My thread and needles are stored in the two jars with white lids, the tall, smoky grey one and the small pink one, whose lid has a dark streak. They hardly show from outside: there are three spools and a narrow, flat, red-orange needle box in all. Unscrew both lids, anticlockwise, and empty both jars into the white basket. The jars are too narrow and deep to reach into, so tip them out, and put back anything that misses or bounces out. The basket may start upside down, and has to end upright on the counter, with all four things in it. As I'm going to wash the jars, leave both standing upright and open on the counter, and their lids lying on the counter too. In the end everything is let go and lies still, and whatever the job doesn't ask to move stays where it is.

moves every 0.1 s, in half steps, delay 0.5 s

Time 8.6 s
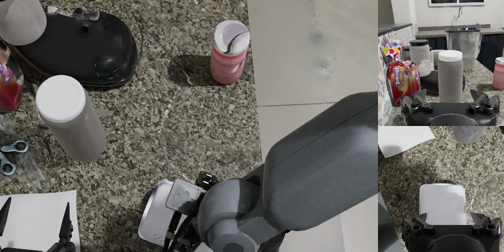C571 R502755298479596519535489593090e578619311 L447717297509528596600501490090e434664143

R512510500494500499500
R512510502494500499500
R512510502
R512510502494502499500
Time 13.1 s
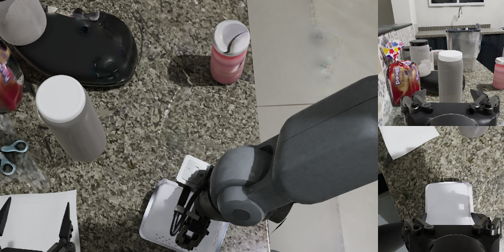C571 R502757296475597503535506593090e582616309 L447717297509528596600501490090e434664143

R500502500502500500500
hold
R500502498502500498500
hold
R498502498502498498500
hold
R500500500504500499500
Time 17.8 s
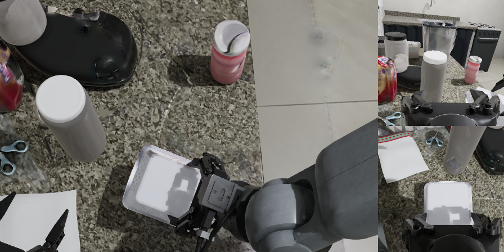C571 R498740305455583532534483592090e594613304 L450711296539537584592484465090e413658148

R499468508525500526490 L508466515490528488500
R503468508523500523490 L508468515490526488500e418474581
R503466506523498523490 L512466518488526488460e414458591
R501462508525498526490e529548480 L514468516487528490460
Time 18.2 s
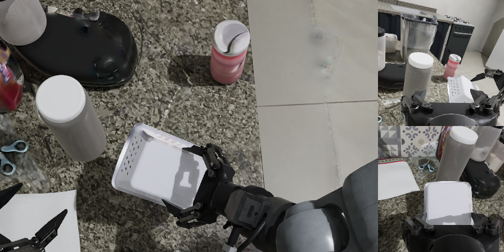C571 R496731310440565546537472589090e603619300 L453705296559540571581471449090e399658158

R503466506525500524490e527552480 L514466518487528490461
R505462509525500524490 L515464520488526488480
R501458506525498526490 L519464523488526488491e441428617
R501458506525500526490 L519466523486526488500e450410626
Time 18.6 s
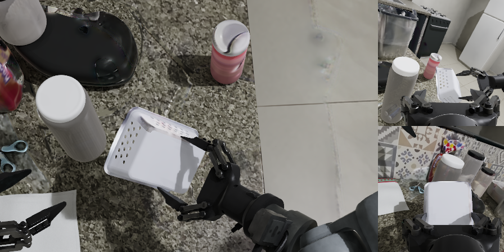C571 R494722313429543556542462583090e608626298 L456697298575539554566459437084e384656173

R499458504525500526490 L521468523485528490500
R498456502527498526490 L521466525485528490500
R497456504527498524490e520556471 L522464529487528490500
R498454502525498524490e525558463 L522462533487526490500
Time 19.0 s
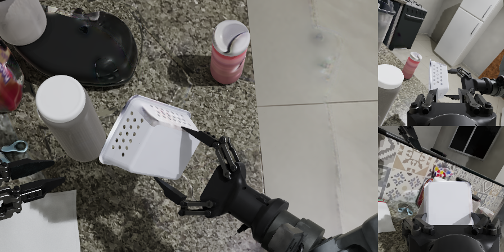C571 R494712315422517560548455575090e612635294 L460689301588535534548447430042e371647194

R507452507525500526490 L524464534485526490500
R505450505527498526490 L525460536488526488500
R498450502527498526490e501554476 L529458538488526488500
R496448499527498526490e502560470 L531456541488526488500
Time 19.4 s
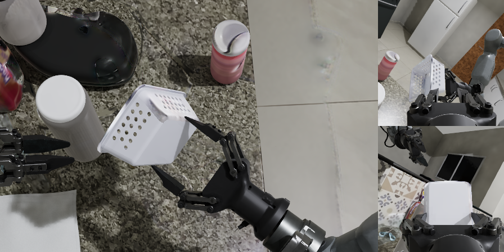C571 R494702315420490560556451567090e612644293 L466680305595528511527436428040e364628221

R503472505514502516490 L518476529493514495500
R501494506 L504496515
L495502503
L498502502
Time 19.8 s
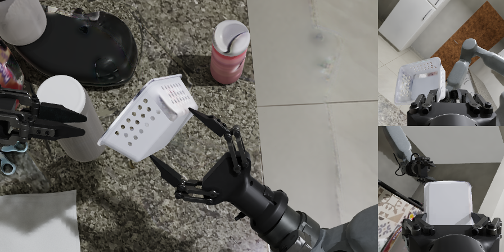C571 R494691316423464553564449558090e614654288 L472670311598519489506428431040e369614247

hold
hold
hold
hold
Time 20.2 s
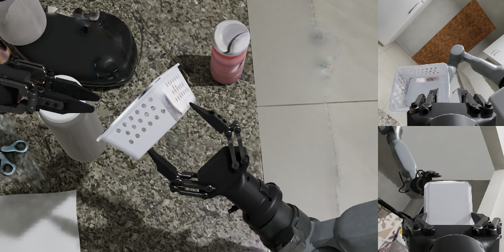C571 R494686316427453550569451553090e614660285 L475666315597515480498425434040e374611260

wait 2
L517500496500502498540
L531502494498502498540
L546502488498504498538
L548500489500504498520
L542502488500502500509
L525500491
L521498493
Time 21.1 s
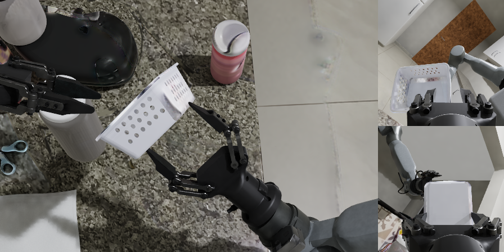C571 R494686316427453550569451553090e614660285 L476666315597514480498424435060e375611260

L523500495
L523500493
L519500495
L519498495
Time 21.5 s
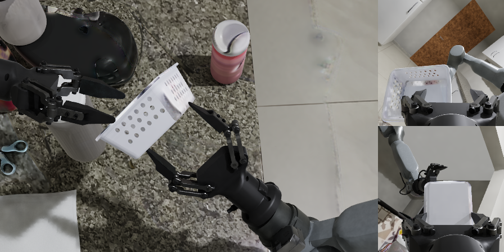C571 R494686316427453550569451553090e614660285 L484667314597513479497424435089e376611263

L519500495e501510506
L519500495e501512506
L511500495500502498460
L506498497500502498460
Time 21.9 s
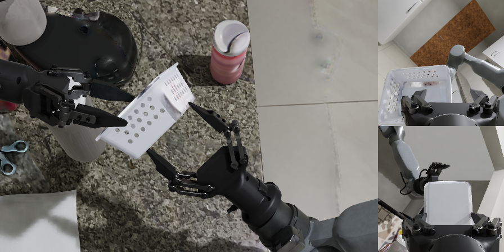C571 R494686316427453550569451553090e614660285 L487667313597514479497424436089e377611264

L504498499500502500460
L504496499502502500460
L502496500502500500460
L502496500502500500465
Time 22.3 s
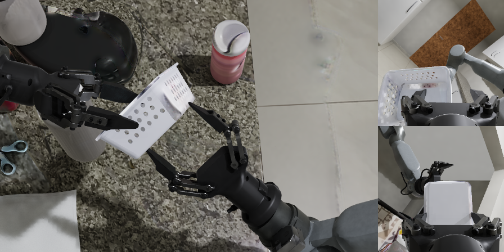C571 R494686316427453550569451553090e614660285 L491668312597513479496424436084e377613265

L502498498502500500481
hold
hold
hold
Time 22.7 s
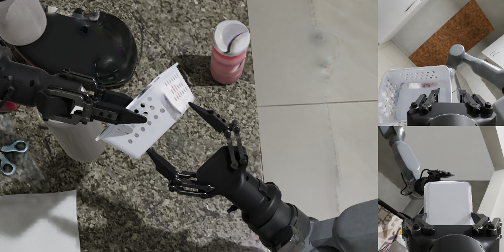C571 R494686316427453550569451553090e614660285 L491668312597513478496423436027e377613265

R500502500500500498514
hold
hold
hold
hold
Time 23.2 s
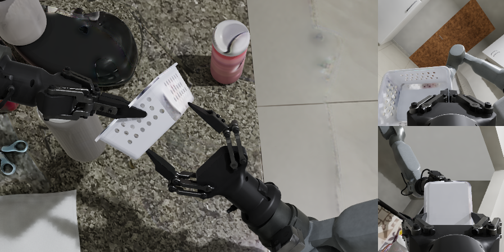C571 R494686316427452550569451553090e614660285 L491668312597514479496424435004e377613265

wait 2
R514508488
R528512474
R545524466e540518445 L492520511505500507498
R552532463496502501500e546524432 L485538520512502512498
R550542487488508500500 L489560523522502519498
R534546501480510499500 L494574517523502523498
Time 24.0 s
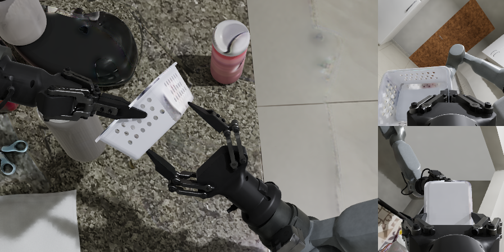C571 R494686316427453550568450553090e615660284 L491668312597513478496424435004e377613265

R518526504486506500500e517516462 L497552508514502516498
R510522501486506500500e520518458 L501552504516502516498
R516526512484510502500 L501570506521502521498
R509520505488506502500 L502550500514502514498
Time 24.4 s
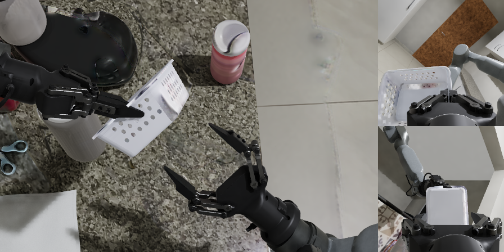C571 R502691309427454551569451554090e621663276 L490672314596520478499428430004e378612266

R505518507486506500500 L504550501514502514498
R506524513482508501500e510512471 L505568505521504521498
R505518507488506502500e513514467 L504554499516504516498
R512520512486508500500 L506552499514502514498
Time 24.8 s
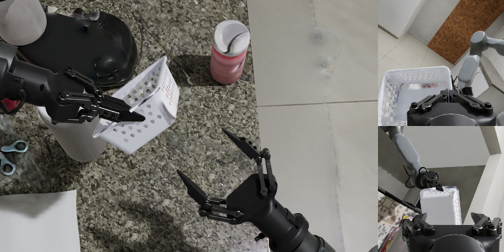C571 R506698311430461560571457555090e624665270 L489684316592536481507440421004e379611268

R511526520482508499500 L505568505520502519498
R508516513488506502500 L506554499514504516498
R508518515488506502500e504506484 L506554497516504516498
R513528524484508502500e506504483 L507570505521502521498e512508518
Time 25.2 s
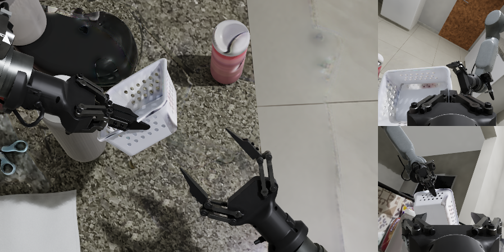C571 R507703313433468567574463556090e625667267 L490695317586548485512451413004e381610270

R513518520488506500500 L508554497514502514498e510510518
R513520522488506500500 L512552498514504514498
R518526531484508502500 L513566506521504521498
R513518524488506500500 L511556495514504516498
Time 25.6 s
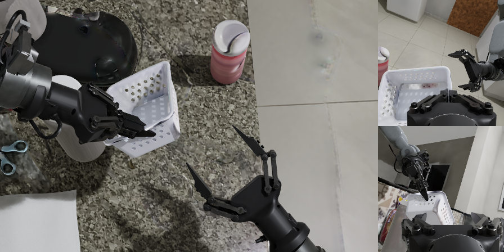C571 R510709316437476574577469556090e626667264 L491706318580559490516464408004e383610273

R512518526488506500500 L511556495512504514498
R518528533484508500500 L511568508520502519498
R512518528488506500500 L512556498514502516498
R512516528490506501500e505498493 L511556495514504516498
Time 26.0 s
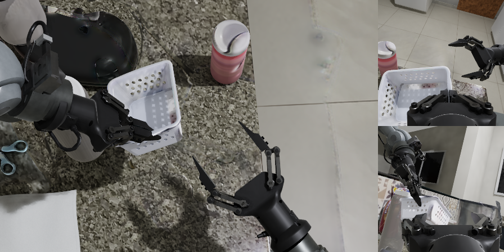C571 R513715321441485579580475555090e627668263 L493717320572570499518480404004e386611277

R516524532486506502500e505498493 L509568505520504519498
R520522531488506500500 L512564498514504516498
R520522533490506501500 L508566497512502514498
R521524539488508500500 L507572505514502516498e534546531
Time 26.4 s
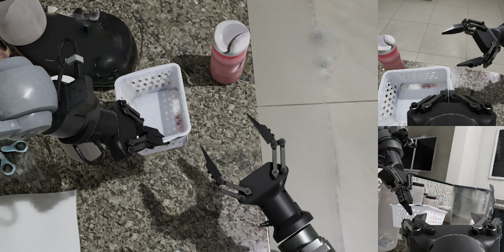C571 R516721327445495583582481553090e627666263 L496728321563577507518494402004e392612283

R519520539488508500500 L508574501512502516498
R520524543486508500500 L510564503511502510498
R527532550482510499500 L508562503509502507498
R519516537490506499500e505500493 L500542502505500505498
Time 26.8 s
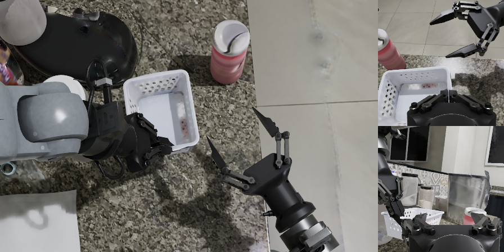C571 R520727332448504585584487552090e628665263 L499740323555582515516507402004e399616290

R513510534494504499500e506502489 L498530500
R522524533490506501500 L495524503502500502498
R521522535490506501500 L498526502
R513506524496504499500 L498516502
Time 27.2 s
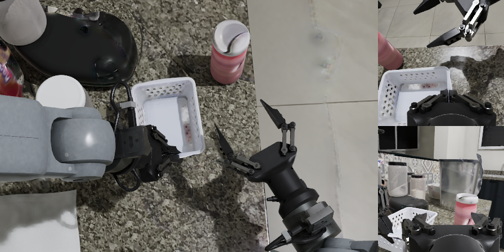C571 R524735339453515587587493548090e628664264 L501753323548585522514517402004e405624295

R509502523498504500500 L498512502
R509508521494504499500 L498510502502500502498
R507506521 L498510500
R503500519498502502500e501506490 L498508500
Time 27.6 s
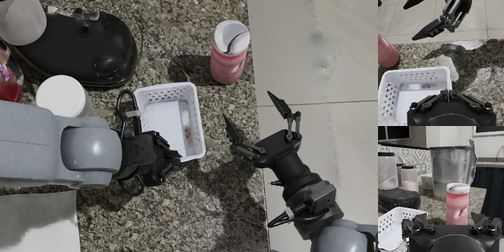C571 R528740346457523587589496545090e628664263 L501758323547585523513519403004e408628297

R506502517e502508488 L496508499
R506502513498502500500 L496508501
R509506511496504499500 L496508501
R506502513 L498508502e511496506
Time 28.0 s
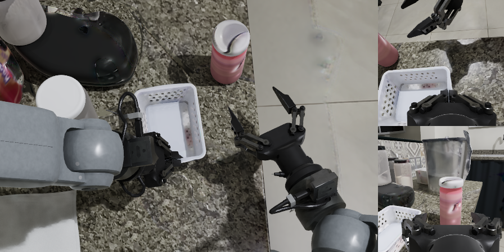C571 R530743349459527587590498543090e628663264 L501760324546585523513519403004e408630297

R502500514 L498508500e513496508
R501498510 L496506501
R497494508 L495504503
R497494506 L495504503502500502528
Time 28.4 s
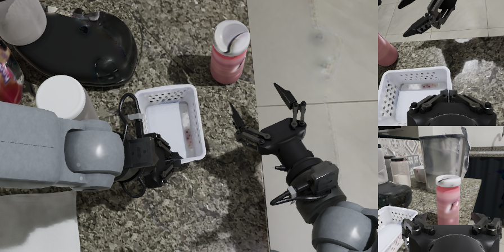C571 R531744351460529587591499542090e629664263 L501761324546586523514519403004e409630298

R497494506 L495504503502500502528
R497494506 L496504499500500502521
R495494503 L498502500500500500506
R497494504
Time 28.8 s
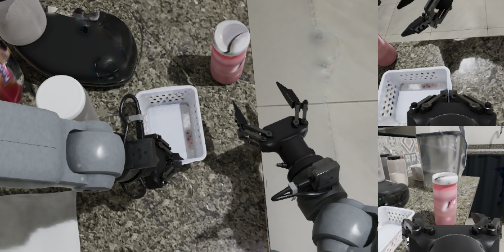C571 R533745353461530587591499541090e628664263 L501761323546586523513519403004e410630298

R500496502
hold
hold
hold
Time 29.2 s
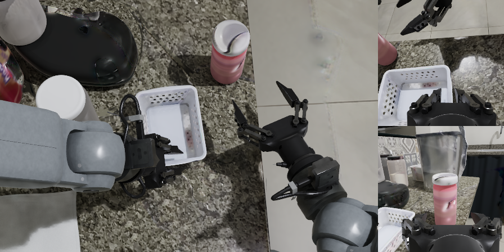C571 R532745353461530587591499541090e628664263 L501762324546586524513520403029e410630298

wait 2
R487506518498500500500
R475512537
R464514556
R461518561
R471514548
R473514547
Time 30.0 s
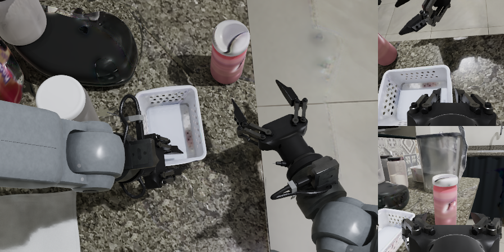C571 R532745354461530587591499541090e628665264 L501762324546586524513520403030e410630298

R474520553
R475516551
R478512541
R482512530
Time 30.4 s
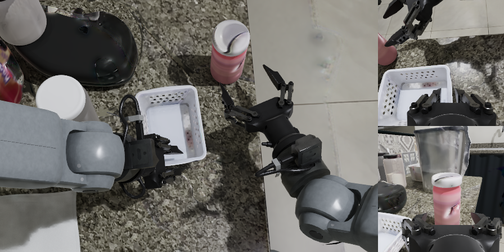C571 R526748363461530587591500541090e622668269 L501762324546586524513520403030e410630298

R486510524 Le507492505
R489506519 Le509492505
R492506513
R495504509 L502498502
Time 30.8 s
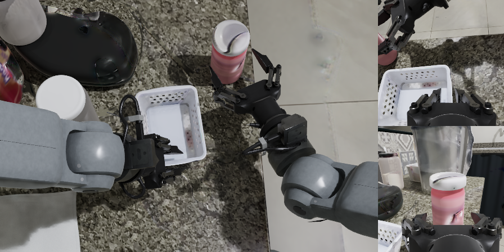C571 R522751373461530587591500541090e617672274 L501762324546586524513520403030e410630298

R495504507
R497504506498500500460
R498502502498500500460
R500500502500502500460
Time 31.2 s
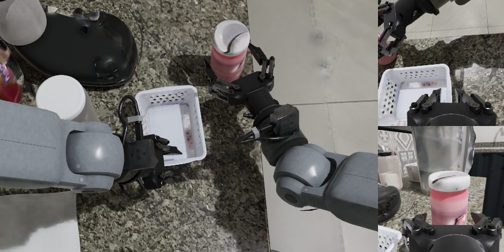C571 R520753377461530587591500541090e613674276 L500762323546586523513520403030e411629299

R500502500500500500460
R498502500500500500460
R500502500500500500460
R499476494503498496490 L494482497
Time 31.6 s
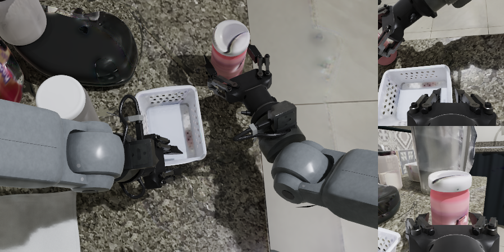C571 R519753378461530587591500541072e612674277 L501762323546586524513520403030e411629299

R500450488507496493490 L489462494
R497450475516494486490 L481442489
R499472465521492479490 L480434485
R496496471512492488490 L488458488
